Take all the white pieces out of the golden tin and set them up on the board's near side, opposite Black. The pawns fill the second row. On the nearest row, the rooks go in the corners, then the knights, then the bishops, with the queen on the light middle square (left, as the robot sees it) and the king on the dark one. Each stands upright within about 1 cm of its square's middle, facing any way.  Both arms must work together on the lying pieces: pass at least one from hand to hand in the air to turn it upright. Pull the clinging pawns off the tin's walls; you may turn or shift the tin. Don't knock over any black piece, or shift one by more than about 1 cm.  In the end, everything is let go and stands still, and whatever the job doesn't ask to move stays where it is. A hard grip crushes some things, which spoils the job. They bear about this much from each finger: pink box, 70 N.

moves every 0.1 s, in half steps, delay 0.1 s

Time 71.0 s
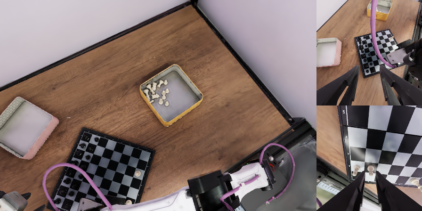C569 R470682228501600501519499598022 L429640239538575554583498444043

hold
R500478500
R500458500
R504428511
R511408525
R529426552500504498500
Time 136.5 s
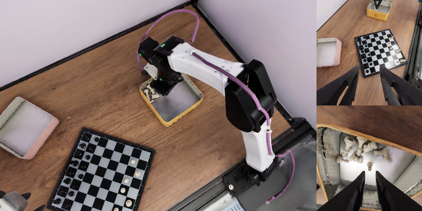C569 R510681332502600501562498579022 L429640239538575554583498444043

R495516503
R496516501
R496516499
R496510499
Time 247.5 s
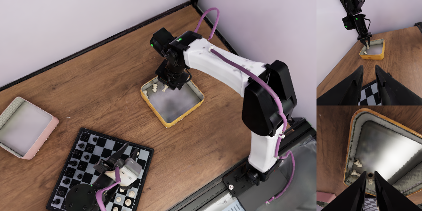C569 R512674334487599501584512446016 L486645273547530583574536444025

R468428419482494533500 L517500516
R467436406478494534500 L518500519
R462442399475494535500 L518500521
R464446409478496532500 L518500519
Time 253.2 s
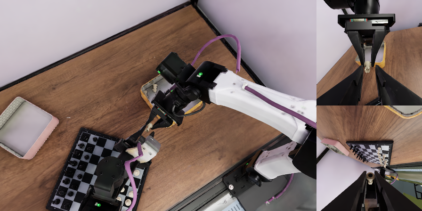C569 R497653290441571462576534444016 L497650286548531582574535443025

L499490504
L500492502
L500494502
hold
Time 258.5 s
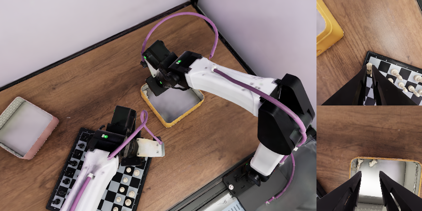C569 R501671334474592530578502563038 L492676275534594505504504400009

R506516508507498497500 L494532472487504501500
R507514506 L496530472487504501500
R509516506 L496528472487504501500
R507514504 L495526476489504502500
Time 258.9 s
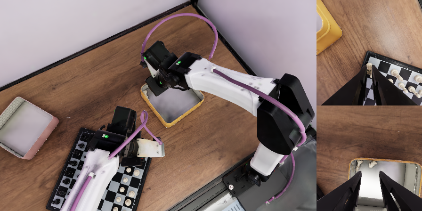C569 R501671335474591531577501564038 L492677274534594504504503400009

R507510504 L496518481492502500500
R503506505 L499506487
R501502504 L501500494
L500496498
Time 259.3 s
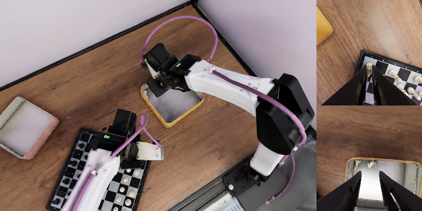C569 R502673335475591532577499564038 L491680272533594500502499400009

L502496499
L502496500
hold
hold
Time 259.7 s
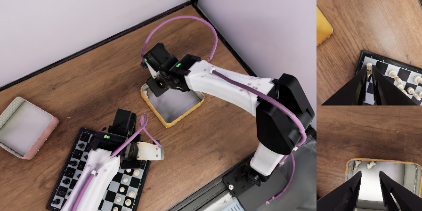C569 R501673335474591533577499564038 L492680271533594500502499400009

hold
hold
hold
hold
R502510500 L500498502502500500521
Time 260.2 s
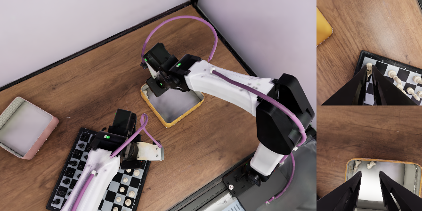C569 R501673335474591533577499564038 L492680271534594500502499400009

R501520502498502500500 L500498502502500500521
R499532504 L498476501502500500516
R494536507500504500500 L495454503
R492534508 L490426498508500502500
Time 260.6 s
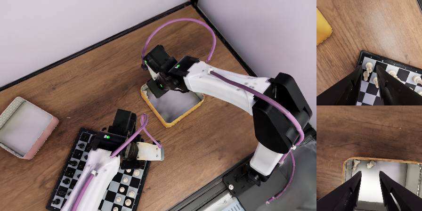C569 R502676335476592531577498564038 L492680271534594499502498400029

R491526510 L488400497518498504500
R491516512503504505500 L487404493521500505500
R491512510503504505500 L479406485535498508500
R491510510503504505500 L471422477544494514500
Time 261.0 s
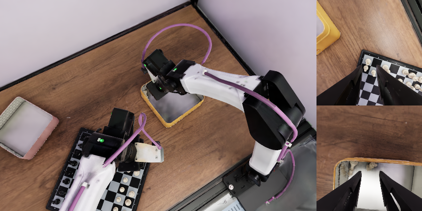C569 R502681335477592531577498564038 L491669270534594504502503400029

R492510508 L463436465549492518500
R494510507 L466436471557492520500
R494508507 L469434484563492519500
R494508507 L467434490566490517500
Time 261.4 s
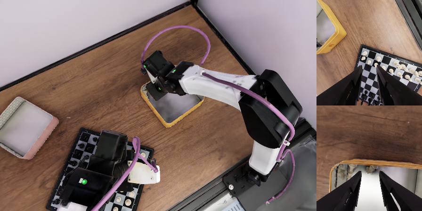C569 R501683336476592531577498564038 L487659261528593522502522403029

R494508507 L467434492566488517500
R496508507 L468434495564486517500
R497504505 L476448507550488514500
R497504505 L477452511545488510500
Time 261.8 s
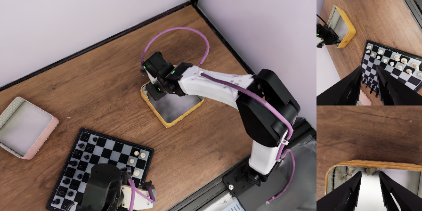C569 R501685336476592532577498564038 L483651254522586547501548412029

R495502505 L477460511541488510500
R497504505 L476464505539488509500
R497504503 L481460504537490509500
R497502503 L483458510535490508500
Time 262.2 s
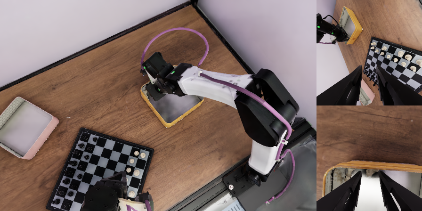C569 R501686336476592532577498564038 L480647252518579559500560420029

R495502503 L485466513529490507500
R495502503 L487472511527492506500
R495502503 L487472511525492506500
R497502503 L488470509527492506500
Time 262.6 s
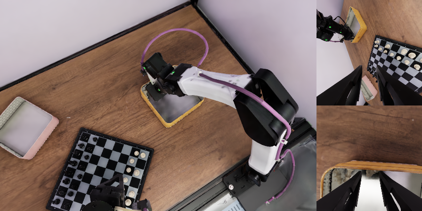C569 R501686337476592532577498564038 L479644250515573566500567426029

R497502503 L489470510525492506500
R497502503 L491474512521494505500
R497500503 L492478517518494502500
R497500503 L493484519516494502500
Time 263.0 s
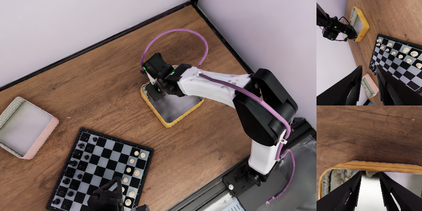C569 R501687337476592532577498564038 L478642249514570570500571430029

L494486517514494501500
L494486517514494501500
L494482517514494501500
L496484516512494501500
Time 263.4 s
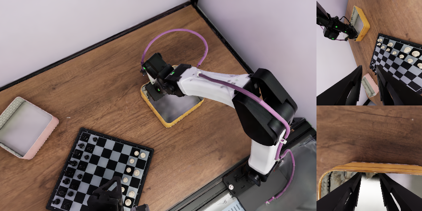C569 R500687337475591533578499562038 L478642250513568572500572431029

L499488512508496500500
L500492508
hold
hold
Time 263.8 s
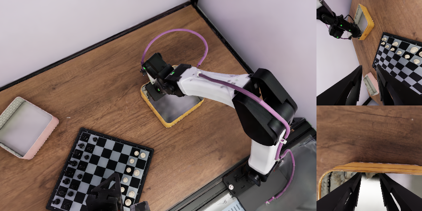C569 R500687337475591533578499562038 L477640252511565575501576435029

L500504498
L500504498
L500504498
L500504498
L500504498
L500504498
L500504498
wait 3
R500500500500498500472
R500498500500498500472
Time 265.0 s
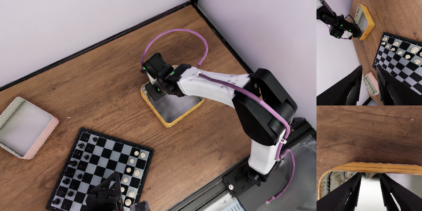C569 R500687337475591533578499562033 L477640252511565575501576435029

R500498500500498500481
R498498500500498500483
R498500500500498500483
R500500500500498500483
R501486496
R503472495
R511468478
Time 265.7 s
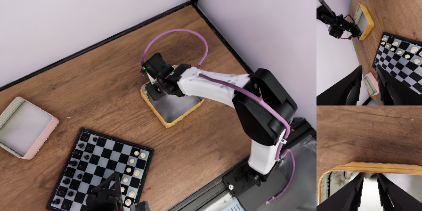C569 R500687337476591532578499562028 L477640252511565575501575434029

R518464465
R524468452500496502490
R523474444
R514490456
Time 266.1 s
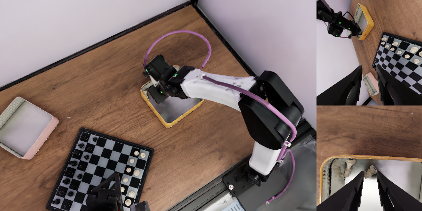C569 R504686333476592531578498563028 L477640252511565575501575434029

R504502472
R496498489505500505514
R493490496504500507512
R495490495503500505511
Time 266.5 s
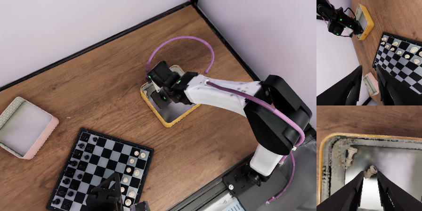C569 R505687329477592531577498564034 L477640252511565575501575434029

R495488495
R495488495
R495488495
R497472493
